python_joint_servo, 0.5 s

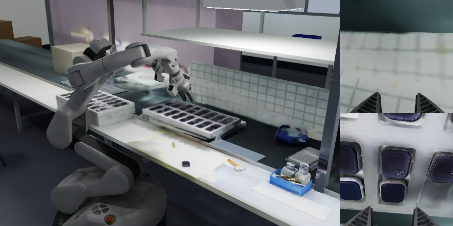R joints 65 6 -102 -86 -47 40 20, 386 351 146, 19 56 -81, -95 32 0, 50. L joints 117 28 -89 -165 53 -23 -70, 298 560 228, 67 58 -46, -72 67 -20, 43. Camera 974 -1606 810, -32 88 -34, 94 34 0
right.servo_j([1.137, 0.106, -1.774, -1.503, -0.819, 0.704, 0.354])
right.gripper.move(0.050)
left.servo_j([2.049, 0.483, -1.555, -2.872, 0.926, -0.406, -1.227])
left.gripper.move(0.043)

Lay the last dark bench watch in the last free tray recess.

right.servo_j([1.151, 0.092, -1.770, -1.496, -0.776, 0.691, 0.380])
right.gripper.move(0.051)
